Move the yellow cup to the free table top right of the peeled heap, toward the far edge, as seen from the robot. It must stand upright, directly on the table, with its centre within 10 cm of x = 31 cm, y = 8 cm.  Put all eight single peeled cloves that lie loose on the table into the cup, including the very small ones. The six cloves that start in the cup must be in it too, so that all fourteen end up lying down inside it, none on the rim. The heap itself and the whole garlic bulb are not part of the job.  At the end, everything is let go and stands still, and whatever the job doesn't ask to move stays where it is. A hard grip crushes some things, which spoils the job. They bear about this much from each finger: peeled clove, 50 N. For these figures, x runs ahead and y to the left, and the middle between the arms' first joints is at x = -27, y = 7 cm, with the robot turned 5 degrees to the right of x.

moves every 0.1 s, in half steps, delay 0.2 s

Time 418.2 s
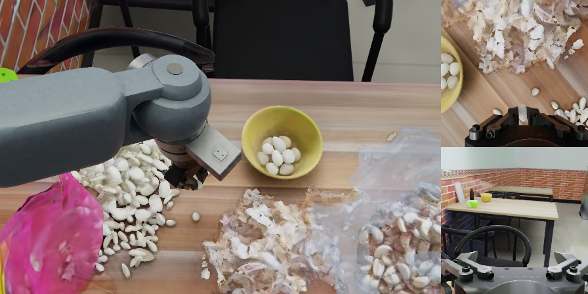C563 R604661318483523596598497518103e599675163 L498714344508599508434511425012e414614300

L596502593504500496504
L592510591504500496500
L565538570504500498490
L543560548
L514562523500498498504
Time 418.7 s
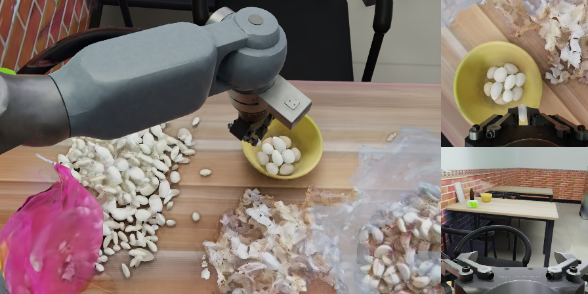C563 R604661318483523596598497518103e599675163 L522717365511599511433515427012e437619311

L505546510
L500520504502500500490
L502506502
L506496499500500500504
L504496500
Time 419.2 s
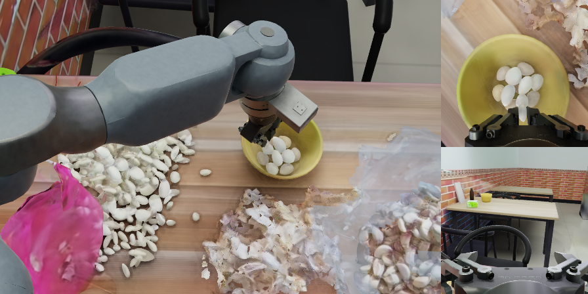C563 R604661318483523596598497518103e599675163 L523727368511599511434516427012e444624312

L502496500500500500490
L502496500
L502496500500500500504
hold
L502500500500500500490
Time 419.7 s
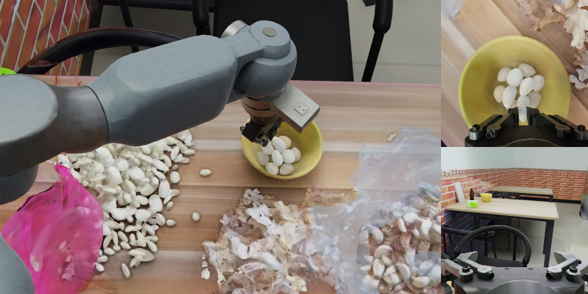C563 R604661318483523596598497518103e599675163 L523727368510599512434516427012e444624312

hold
L502500500500500500504
hold
L500500500500500500490
L500500500500500500516
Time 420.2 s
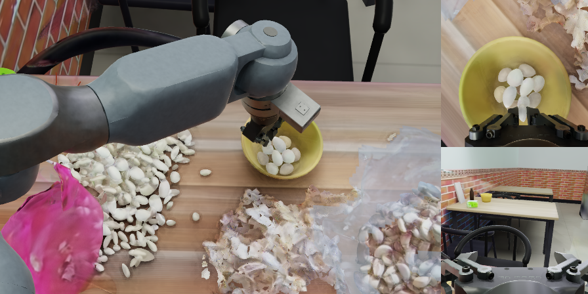C563 R604661318483523596598497518103e599675163 L523727368510599512434516427012e444624312

L500498500500500500517
L500496500500500500514
L498494500500500500505
L498470496500504500500
L493446495500508500500
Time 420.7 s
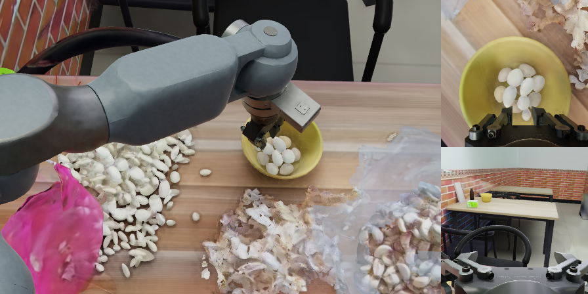C563 R604661318483523596598497518103e599675163 L523726368510599512434516427027e442623312

L473434473500524500500
L450440447498536502500
L426470423497542506500
L421494409497546506500
L414518402495546507500
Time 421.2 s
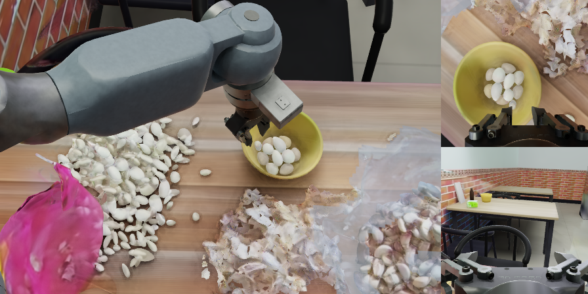C563 R604661318483523596598497518103e599675163 L513713359511599508420514442028e431616309

L414526404497546506500
L429540415496538504500
L440550426496532502500
L461548448498522500500
L474540462498512500500
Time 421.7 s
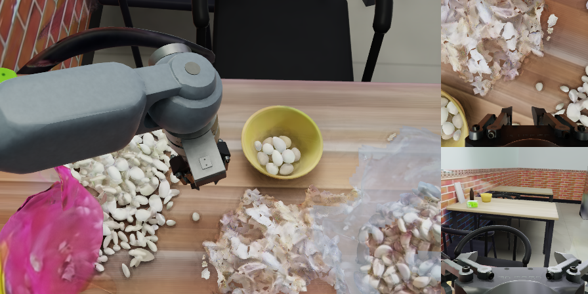C563 R604661318483523596598497518103e599675163 L493721339507600503404508473028e414614301

L492520481498506500500
L497508492
hold
hold
hold
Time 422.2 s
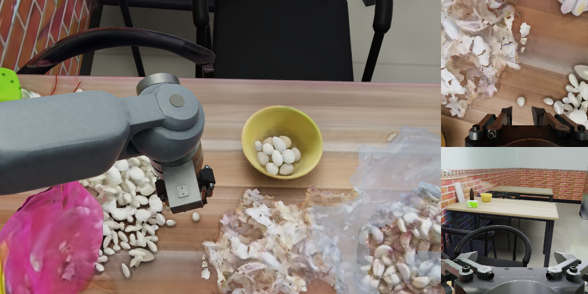C563 R604661318483523596598497518103e599675163 L489726335507600502403507477028e410615298

hold
hold
hold
L502518500
L502536500
L500544498
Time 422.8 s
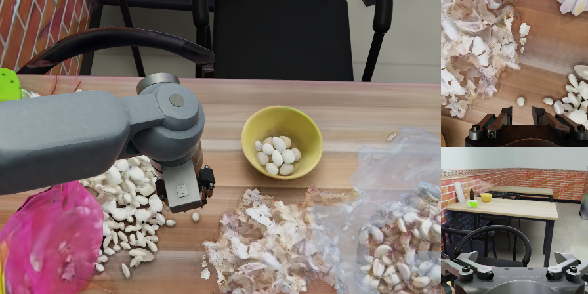C563 R604661318483523596598497518103e599675163 L490728335508600501403508478028e410617299

L500542500
L500536502
L498532502
L498516504
L498506502
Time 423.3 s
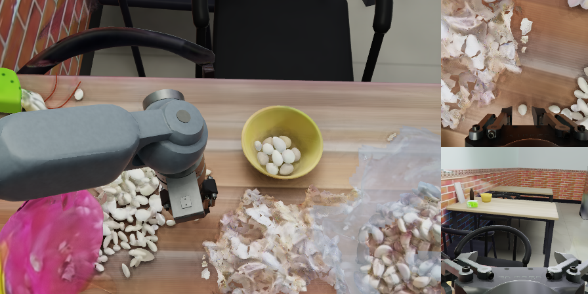C563 R604661318483523596598497518103e599675163 L490736334508600501403508478028e412620300

L498502502
L498502502
L498502502
L498502502
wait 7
L498502500500500500479
L498502500500500500479
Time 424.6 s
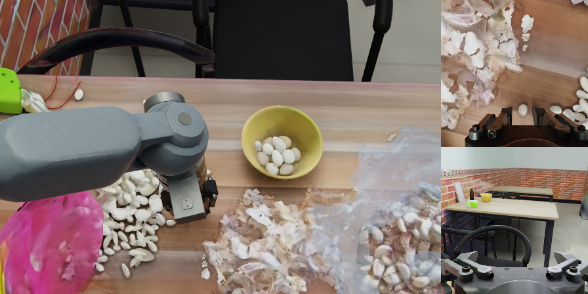C563 R604661318483523596598497518103e599675163 L491737335508600501403508478028e413620300

L498502498500500500485
hold
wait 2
L500476500
L500454500
L513414513
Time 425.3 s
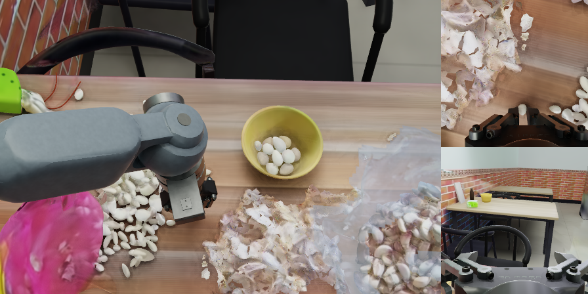C563 R604661318483523596598497518103e599675163 L490736334507600501403507478012e413619300

L524390518
L552400541504502496490
L572424553503504494490e545484528
L587458570501502494490e572502539
L595480583
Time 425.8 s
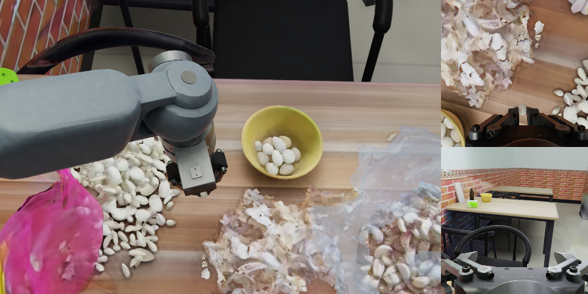C563 R604661318483523596598497518103e599675163 L498716340509600502403509478012e417613302

L599494585500500496490
L597494587501500494490
L591504587501498494490
L590514579501498494490
L562540560
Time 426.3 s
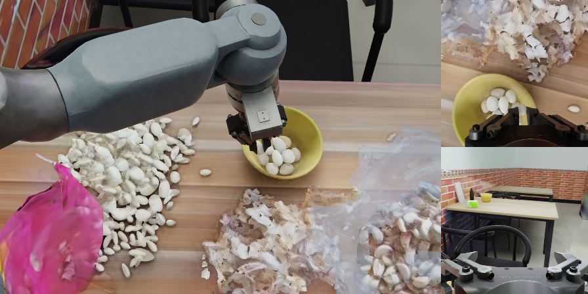C563 R604661318483523596598497518103e599675163 L523714360513599502403513479012e439616311

L536560543
L510558521
L505542506500500498490e510536497
L500518504e496522496
L504506498
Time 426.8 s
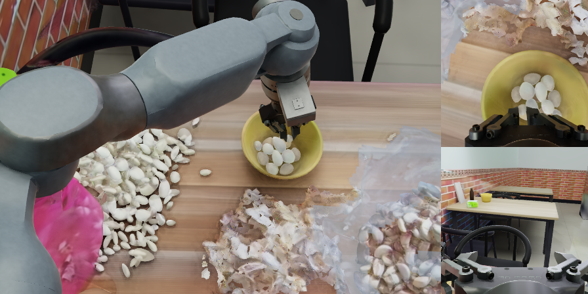C563 R604661318483523596598497518103e599675163 L532726369515599503404515478012e455624313

L504494502
L504494502
L504494502
L504494502
L502496500
hold
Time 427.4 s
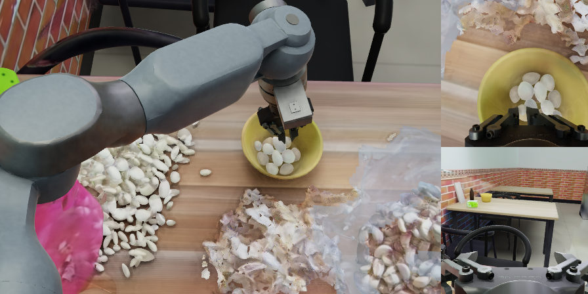C563 R604661318483523596598497518103e599675163 L533727369515599503404516478012e455626313

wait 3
L500500500500500500516
L500498500500500500516
L500496500500500500514
L500496500500500500505
L498476498498490500500
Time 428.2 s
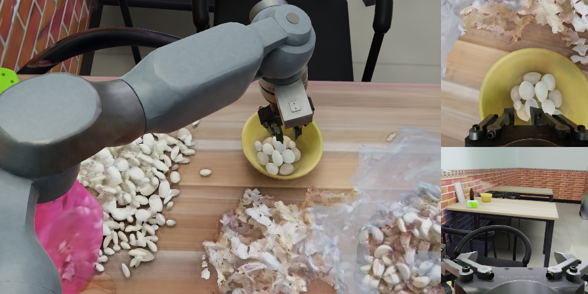C563 R604661318483523596598497518103e599675163 L533726369516599503404516479026e454625313

L494454497496482500500
L478442496496464498500
L461444490492448499500
L444466482490442501500
L443484478490440499500
